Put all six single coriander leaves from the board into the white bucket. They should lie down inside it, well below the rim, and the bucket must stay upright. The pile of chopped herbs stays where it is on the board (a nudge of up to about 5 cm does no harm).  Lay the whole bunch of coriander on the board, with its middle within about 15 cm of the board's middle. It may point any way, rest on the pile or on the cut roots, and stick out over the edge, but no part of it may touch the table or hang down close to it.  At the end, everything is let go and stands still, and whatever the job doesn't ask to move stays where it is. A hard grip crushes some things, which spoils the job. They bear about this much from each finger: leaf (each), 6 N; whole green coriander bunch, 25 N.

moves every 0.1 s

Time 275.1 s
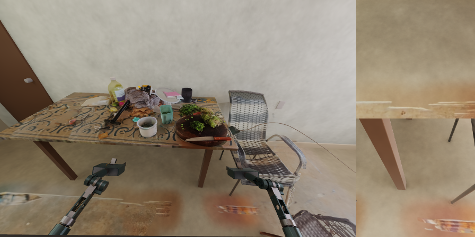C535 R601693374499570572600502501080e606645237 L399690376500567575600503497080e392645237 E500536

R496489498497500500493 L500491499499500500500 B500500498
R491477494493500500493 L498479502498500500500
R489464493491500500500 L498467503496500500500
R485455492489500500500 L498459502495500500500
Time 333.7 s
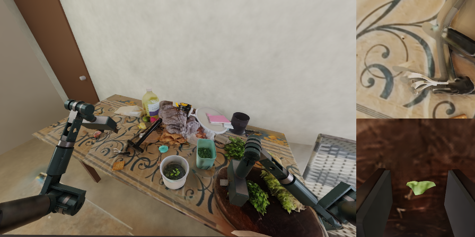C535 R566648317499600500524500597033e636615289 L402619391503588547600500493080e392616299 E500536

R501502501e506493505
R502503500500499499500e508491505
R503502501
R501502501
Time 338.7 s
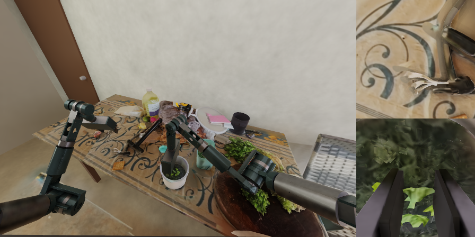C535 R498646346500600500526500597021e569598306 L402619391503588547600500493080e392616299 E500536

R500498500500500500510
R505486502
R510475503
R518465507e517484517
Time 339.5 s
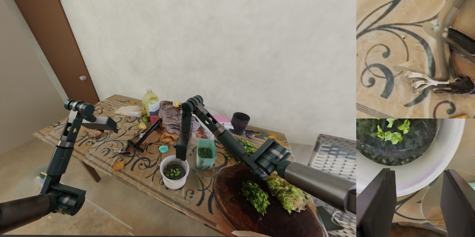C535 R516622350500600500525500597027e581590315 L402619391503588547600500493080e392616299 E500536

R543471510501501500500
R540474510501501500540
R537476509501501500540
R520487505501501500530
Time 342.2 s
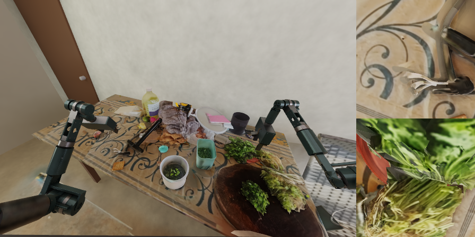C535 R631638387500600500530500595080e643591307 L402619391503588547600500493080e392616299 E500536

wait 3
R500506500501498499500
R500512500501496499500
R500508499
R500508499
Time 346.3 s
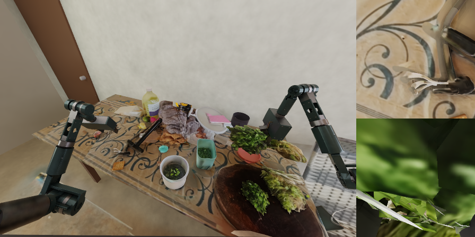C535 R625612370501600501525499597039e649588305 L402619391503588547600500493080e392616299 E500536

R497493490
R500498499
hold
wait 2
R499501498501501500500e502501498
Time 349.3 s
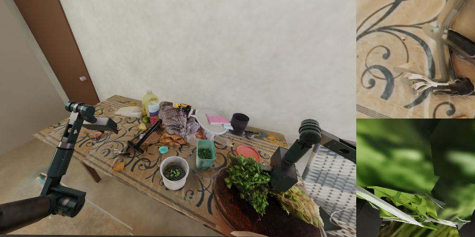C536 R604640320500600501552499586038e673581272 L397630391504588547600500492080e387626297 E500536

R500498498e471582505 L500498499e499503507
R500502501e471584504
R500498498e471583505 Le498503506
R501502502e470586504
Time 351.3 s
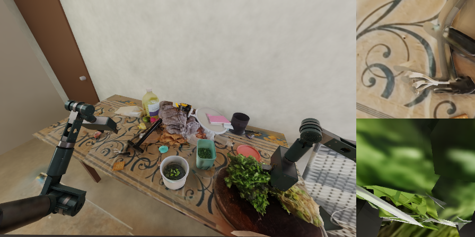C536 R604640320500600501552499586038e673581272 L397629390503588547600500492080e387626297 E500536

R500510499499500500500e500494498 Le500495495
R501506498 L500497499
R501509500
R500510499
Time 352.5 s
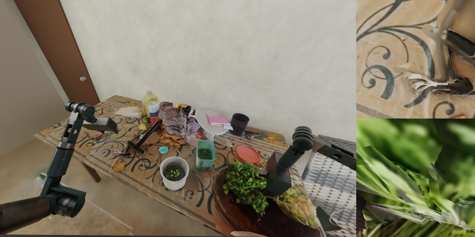C536 R603648320500600500552500586066e673581271 L397630391504588547600500492080e387626297 E500536

R500479500
R501467502
R501458503
R502458512
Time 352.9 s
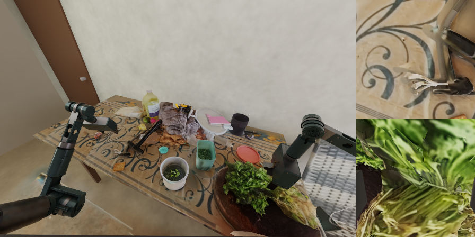C536 R604634320500600499552501586066e673577274 L397630391504588547600500492080e387626297 E500536

R504460519
R503469518e496485512
R502477515e497486510
R502488508
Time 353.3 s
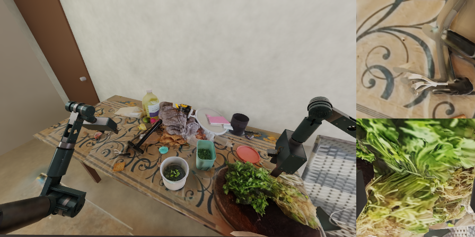C536 R606622327500600500552500585066e671573278 L397630391504588547600500492080e387626297 E500536

R500497503
hold
hold
hold
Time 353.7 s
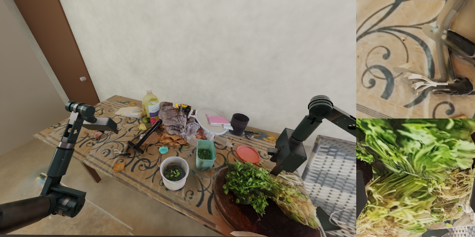C536 R606621327500600501552500585066e671573279 L397630391504588547600500492080e387626297 E500536

hold
hold
hold
hold
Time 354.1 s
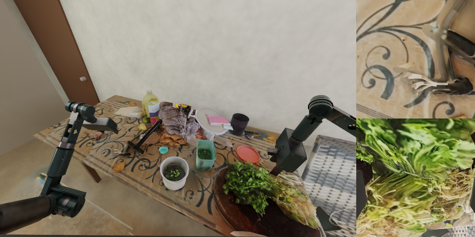C536 R606621327500600501552500585066e671573279 L397630391504588547600500492080e387626297 E500536

hold
hold
hold
hold
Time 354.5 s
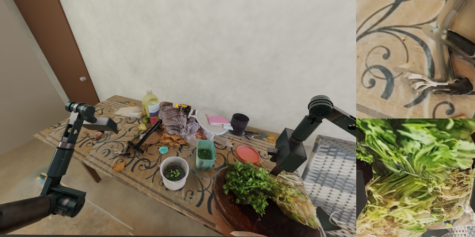C536 R606621327500600501552500585066e671573279 L397630391504588547600500492080e387626297 E500536

done
